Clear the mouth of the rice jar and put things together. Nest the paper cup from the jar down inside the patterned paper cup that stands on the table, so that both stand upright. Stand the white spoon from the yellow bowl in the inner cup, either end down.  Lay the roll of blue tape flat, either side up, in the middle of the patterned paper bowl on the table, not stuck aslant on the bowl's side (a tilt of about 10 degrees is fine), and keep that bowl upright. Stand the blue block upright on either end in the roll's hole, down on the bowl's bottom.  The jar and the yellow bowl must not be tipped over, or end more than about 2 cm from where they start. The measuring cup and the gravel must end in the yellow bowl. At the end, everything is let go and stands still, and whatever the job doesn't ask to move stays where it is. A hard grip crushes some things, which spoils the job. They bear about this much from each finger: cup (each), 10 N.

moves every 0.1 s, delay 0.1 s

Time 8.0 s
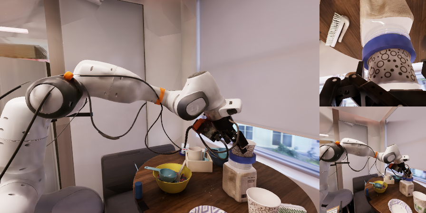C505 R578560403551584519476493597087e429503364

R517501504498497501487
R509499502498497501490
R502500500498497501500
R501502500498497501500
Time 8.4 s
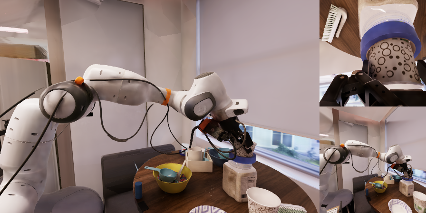C505 R584560404551584519476493597074e435507365

R500502500498497501500
hold
hold
hold
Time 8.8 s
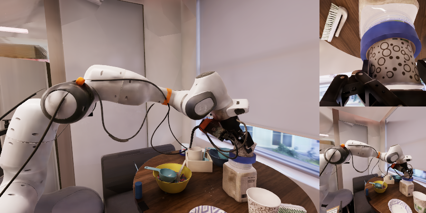C505 R584560404550585519474494596074e435507366

hold
hold
R501487499
R502473498
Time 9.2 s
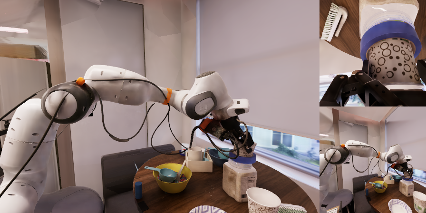C505 R584560404549585519474494596074e436507366

R504450497
R506431497
R507430497
R508437498
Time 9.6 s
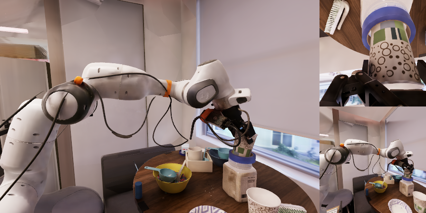C505 R584548404548586519473494596074e436508366

R508461499
R509480500
R508493500
R507497500
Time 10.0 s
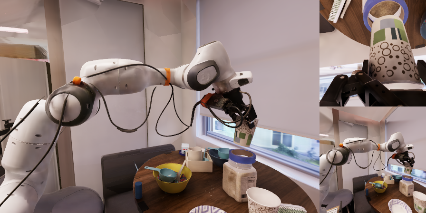C505 R585536403548585519472494596074e439509366

R505497500
R502494499
R501494499
R499495499
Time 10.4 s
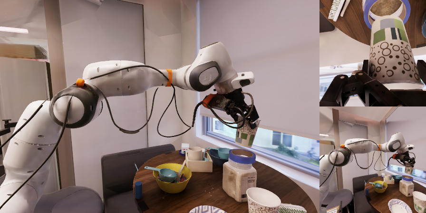C505 R586536403549585519473495596074e440510366

R499498500
hold
hold
hold
